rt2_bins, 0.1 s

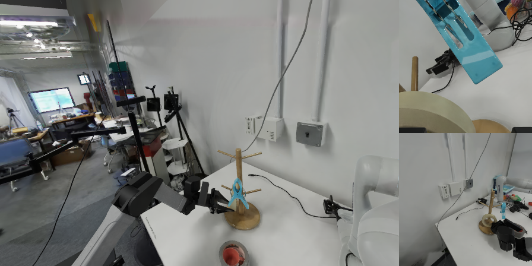R 595 25 76, 61 -79 -8, -71 -49 -50, 18. Camera 213 -386 641, 51 79 -33, 81 -58 -13

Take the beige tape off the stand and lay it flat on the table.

0 128 128 131 128 126 128 255
